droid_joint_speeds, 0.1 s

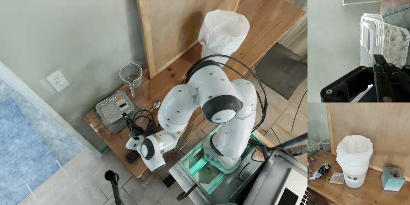R joints 21 20 37 -147 -115 96 68, 446 304 77, 98 -14 -14, -15 0 -99, 3. Camera 9 447 1073, 36 -28 -89, -64 -76 -2

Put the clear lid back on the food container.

[-0.01, -0.03, 0.01, -0.02, 0.01, 0.01, 0.00, 1.00]
